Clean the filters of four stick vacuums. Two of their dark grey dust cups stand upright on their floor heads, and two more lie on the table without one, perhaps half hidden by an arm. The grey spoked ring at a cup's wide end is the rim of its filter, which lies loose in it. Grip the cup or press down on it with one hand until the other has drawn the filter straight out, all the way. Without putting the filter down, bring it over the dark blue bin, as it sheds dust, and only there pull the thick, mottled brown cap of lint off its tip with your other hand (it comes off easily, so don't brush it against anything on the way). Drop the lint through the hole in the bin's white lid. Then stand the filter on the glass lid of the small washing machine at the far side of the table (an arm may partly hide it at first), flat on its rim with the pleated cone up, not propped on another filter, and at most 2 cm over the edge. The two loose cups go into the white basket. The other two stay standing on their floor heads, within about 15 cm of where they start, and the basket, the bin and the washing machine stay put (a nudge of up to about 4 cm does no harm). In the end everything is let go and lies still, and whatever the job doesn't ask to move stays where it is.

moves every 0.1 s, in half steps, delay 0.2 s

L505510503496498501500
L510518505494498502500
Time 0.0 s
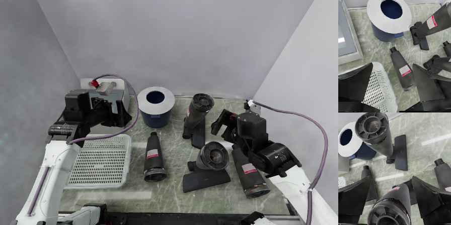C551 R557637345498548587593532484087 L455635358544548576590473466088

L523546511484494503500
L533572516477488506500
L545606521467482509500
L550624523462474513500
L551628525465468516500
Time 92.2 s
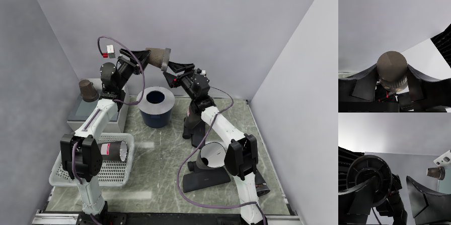C551 R501618412446479581478597510062 L479599413549467581514412455057

R587440433530506463500 L391542522493466555490
R570452432533508442500 L402542516495466565490
R555484437533508423500 L408540510494468570490
R545524445527510413500 L403534507495466573490
R543558454520510404500 L394534506494466576490
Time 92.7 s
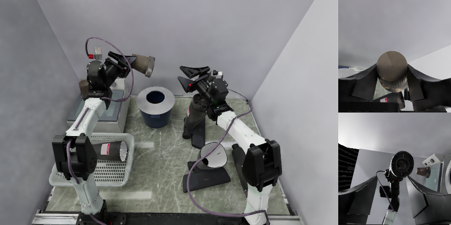C551 R517614403446481582496598520062 L460612420541487590541414469057

R545578459515510402500 L391540507492464577490
R547584459513508401500 L388544506491466579490
R552584455515508400500 L386550507487468580490
R555582450515506400500 L384558507485470579490
R559578449515504400500 L383566510481470580490
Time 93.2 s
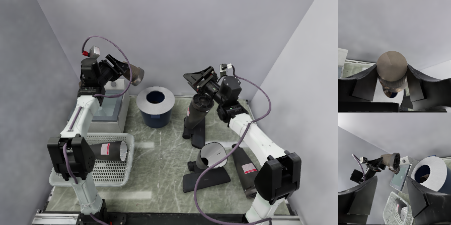C551 R525618395444497583549579537062 L445625423525511596578440486057

R561576450513502403500 L382582513476472580490
R564578451514502404500 L382596513472474579490
R559576457509502415500 L387600511472478573490
R557570462507502426500 L394592506474480566490
R545556472500502445500 L415576504483486550490
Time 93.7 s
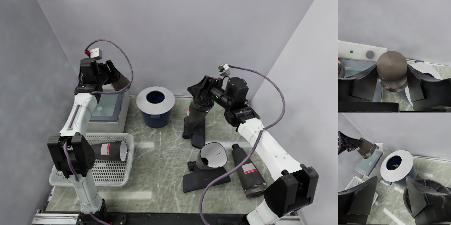C551 R531625387445512582578542546062 L431637425507528596596473501057

R536550475499502458500 L433564502491490537490
R527540480495504472500 L451558500496492525490
R522532484494504483500 L461552503501494516490
R518526485492504490500 L466528505506494511490
R516522484493504492500 L470518506507496508490
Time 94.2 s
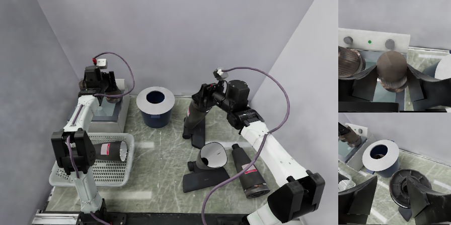C551 R536630384448522583586517549062 L422655424495540591600497507057

R516522484492504494500 L472520499503496508490
R516520484492506494500 L473522496500496506490
R513516487492504496500 L473522494497496505490
R510508492495504497500 L473522490495496504490
R505506496 L475522489495496504490
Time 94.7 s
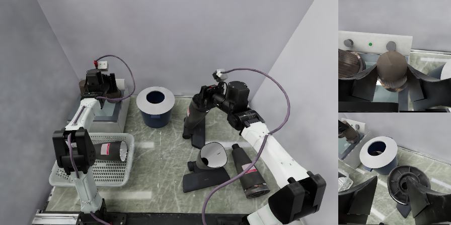C551 R537632383449525583586515548062 L422655427494534594600498507057

R504506499 L475522489492496503490
R503504501 L475522487492494503490
L475522487492494503490
R499496503 L475522487492496503531
R499496503 L477522489492496503531
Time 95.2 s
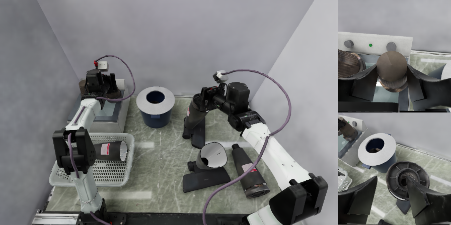C551 R538633382451528583587515547062 L421655427494533594600499507057

R499496503 L482520489492496503528
R499496503 L496494499
R499496503 L511476507507502502500
R499496503 L513474508507504502500
R499496503 L513476508507504502500
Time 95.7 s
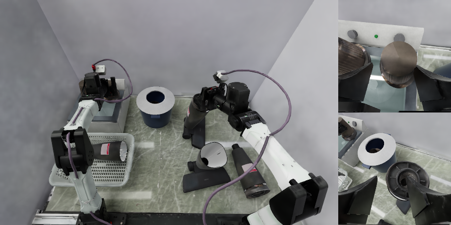C551 R538633382451528583587515547062 L417661424490540591599500510087

R499496503 L511476509506502500500
R499496503 L509476508506502500500
R499496503 L506476506506502500500
R499496503 L506482506
R499496503 L505490503
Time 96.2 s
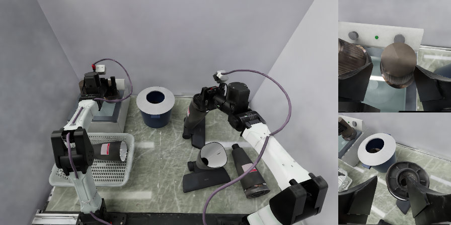C551 R538633382451528583587515547062 L417660424490539592599501510087

R498496501 L503494501
R499496503 L501496502
R499496503 L498496501
L498496501
R499496503 L501496502
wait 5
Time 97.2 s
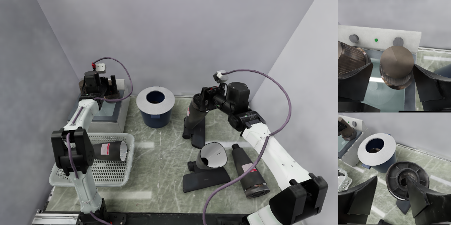C551 R538633382451528583587515546062 L417658425491537592600501510087

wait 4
L499490492
L501480483
L504454463
L505428441
L524422428500504500500
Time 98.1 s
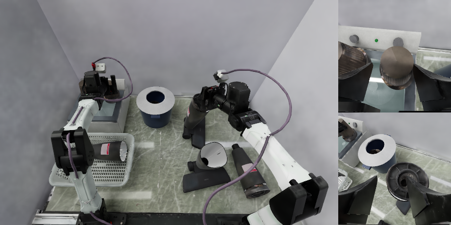C551 R538633382451527583587515547062 L417658425491537592600501510087

L540432423500508500500
L579478429498518501500
L612528437492526501500
L634562446492534501500
L643562454496540501500
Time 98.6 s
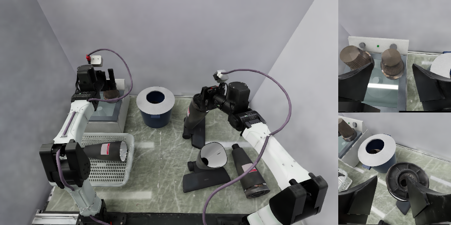C551 R538633382451527583587515547062 L424639414494529596600501506087

L641550454505542503500
L637534456513542502500
L639526455517542501500
L639526455519542500500
L639532455519542500500
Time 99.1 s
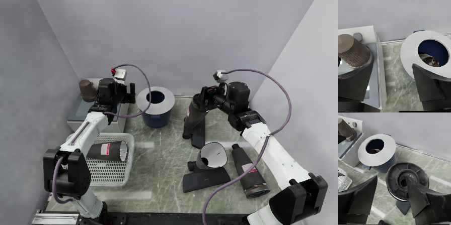C551 R538633382451527583587515547062 L452649405517530594598502482087

L636536452519542500500
L633540449519542500500
L632538447521542499500
L631540443521542499500
L629546444520542497500
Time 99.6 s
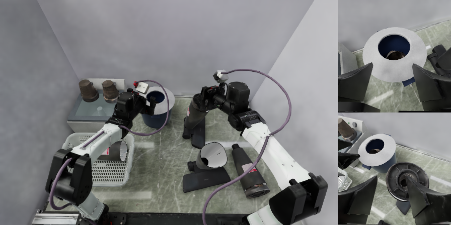C551 R538633382451527583587515547062 L482656395543520588589505455087

L627562444518540498500
L624584448516540499500
L619612451511540501500
L612626456511540501500
L595632468508538499500
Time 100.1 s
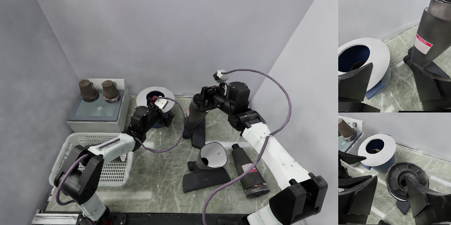C551 R538633382451527583587515547062 L505661385562508578577509437087

L580636475508536499500
L559622482508530499500
L545604485508526497500
L530566488508520497500
L521538493507516496500
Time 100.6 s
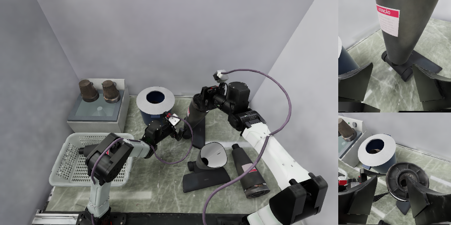C551 R538633382451527583587515547062 L522684381577506564563511423087

L513518494506512498500
L509514495504508499500
L504524492499506503500
L502532493497506503500
L500536494495504504500
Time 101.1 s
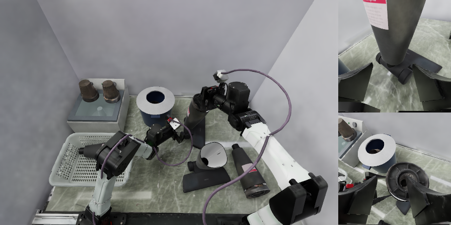C551 R538633382451527583587515547062 L525687380581499559559513420087

L502536493496504506500
L502534493494504506500
L500524494495502504500
L499514496
L499512496
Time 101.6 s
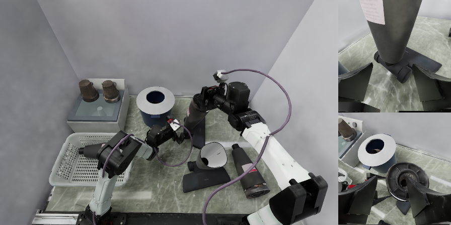C551 R538633382451527583587515547062 L525690380582501558557513419087

L497510497
L497508499
L497508499
L497508499
L497508499
L499508496
L499506496
L499506498
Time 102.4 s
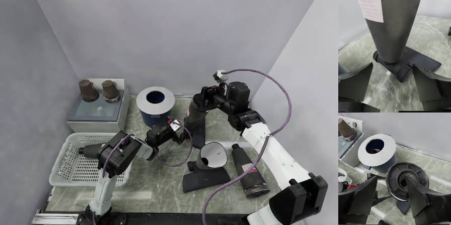C551 R538633382451527583587515547062 L525691380582501557557513419087

L497504499
hold
hold
hold
hold
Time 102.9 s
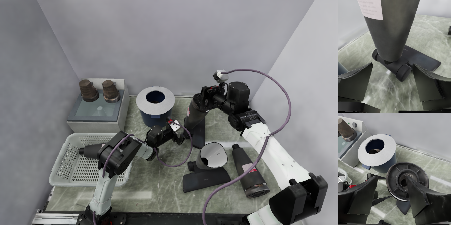C551 R538633382451527583587515547062 L525691379582502557557512419087

hold
R497504505501500504500 L504498507
R495506510501500508500 L509500514
R491512516501502515500 L524500528501500502500
R488524521499502517500 L536498543
R491530518498502513500 L532488540
R491546511495500510500 L531486536
R492552507494500506500 L530490528
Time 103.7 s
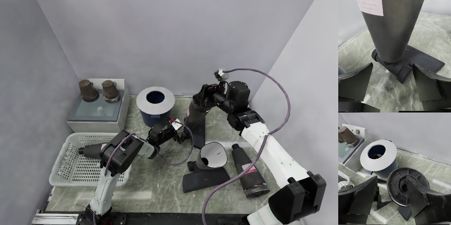C551 R537631385451521584587518546063 L527693383582504557557512418087

R491554503493500504500 L535490528
R492550501492500503500 L529490524
R491546499494500502500 L522488522
R493542498494500500500 L518486523
R495542497494498500500 L519484525504496499500
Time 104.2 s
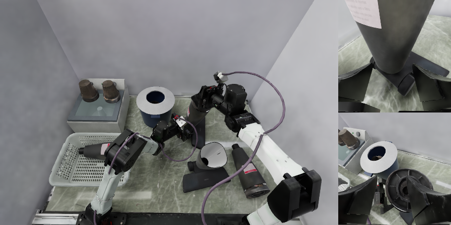C551 R536634386450519585586522546063 L533694386583505556555512417087

R495542497494498500500 L519484525506496498500
R495542497493498498500 L515486520504496499500
R494542496491500499500 L515486518
R496540495491500499500 L515486518
R496538495491500499500 L512482517506496498500
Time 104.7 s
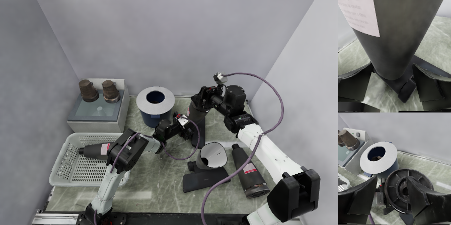C551 R536635387450518585586522546063 L535694388583505556555512417087

R496538495491500499500 L510484516506496498500
R496534495491498499500 L506484513506496498500
R497522497 L504484513506496498500
R497510497 L504482513506496498500
R497504497 L504482513506498498500
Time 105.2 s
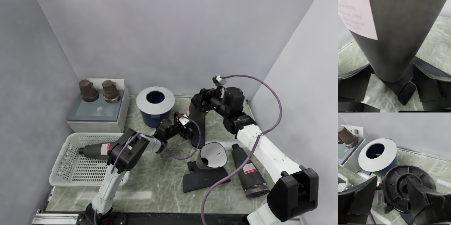C551 R536639387451521584586523545063 L536694388583505556555511418087

L504484511
L503488508
L501496504
hold
hold
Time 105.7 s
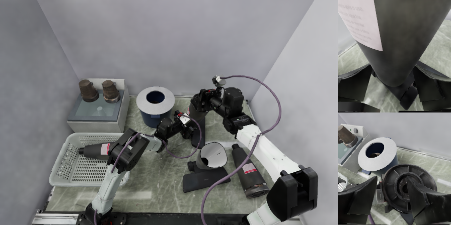C551 R536640387451521584586523545063 L537692390582503557556513418087

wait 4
R497502497
R494504496
R492504494
R494504494
R497500497
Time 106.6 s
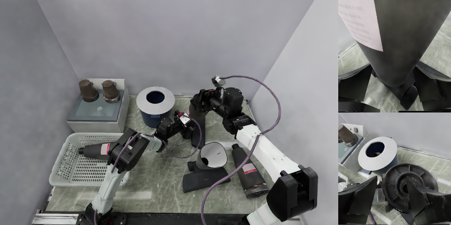C551 R535640386450522584586523545063 L537692390582503557556513418087

hold
hold
hold
hold
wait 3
R501498497500502500460 L500500500500500500465
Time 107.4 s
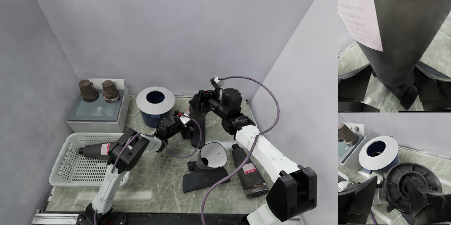C551 R534641386450522584586523546063 L537692390582503557556513418087

R501498497500502500460 L500500500500500500465
R501498497500502500460 L500500500500500500474
R499502496498500501467 L500500500500500500480
R499504496498498501468 L500500500500500500480
R499502496498498501468 L500500500500500500480
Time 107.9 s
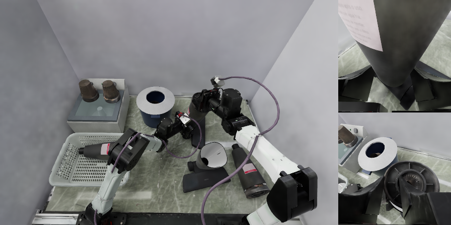C551 R535640386451521585587523545033 L537692390582503557556513418074

R501496497
R501488497
R505466496
R507446496
R511416496
R515388499
R516388505511500502490
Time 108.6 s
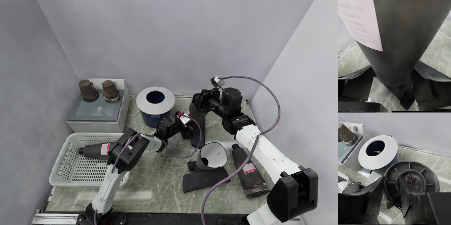C551 R535640385451525584587524544033 L537692390582503557556513418074

R517384507513500502490
R515388508511498502490
R513398508511498502490
R514390510511498502490
R514398510509498501490
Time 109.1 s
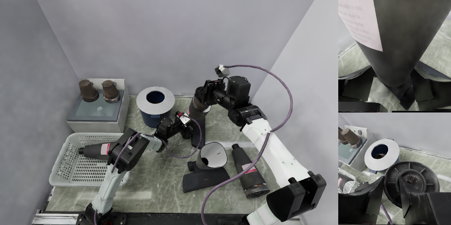C551 R536625384451526583587524543033 L537692390582503557556513418074

R513420513507498502490
R511426513509498501490
R508438512509498501490
R483438525514494504490
R458438533523490505490
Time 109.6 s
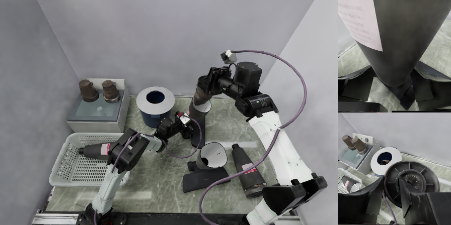C551 R536611383450523583586524545033 L537692390582503557556513418074

R435454539525486506490 L500500500500500500515
R417468543526482508490 L500500500500500500515
R411466543530480509490 L500500500500500500514
R412462545534482512490
R415454543536484513490
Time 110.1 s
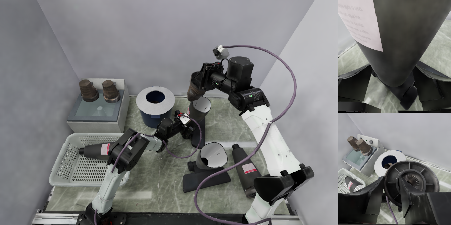C551 R527610387444521580582524551033 L537692390582503557556513418087

R415450543539484516490
R436442534537486515490
R436446534537486515490 L492500494
R433450533537488515490 L486500490
R424452536539486516490 L478500486
